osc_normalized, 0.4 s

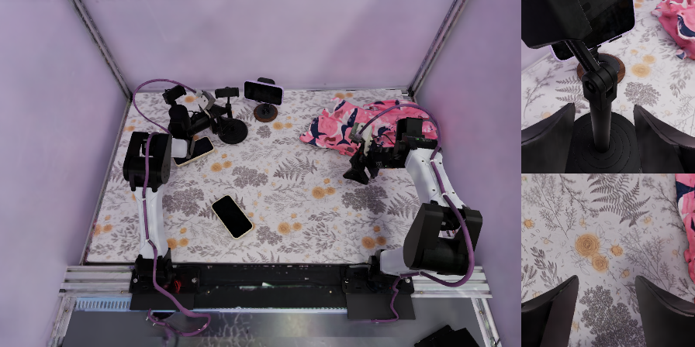R 297 -239 153, 34 74 -58, 91 -43 -1, 57. L 546 135 103, 56 -83 -2, -83 -56 2, 56. Camera -185 -8 955, 50 3 -87, 1 -100 -3

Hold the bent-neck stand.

[0.155, 0.238, -0.047, 0.138, -0.085, -0.052, -0.29, -0.117, 0.141, 0.063, 0.085, 0.035, -0.012, -0.29]
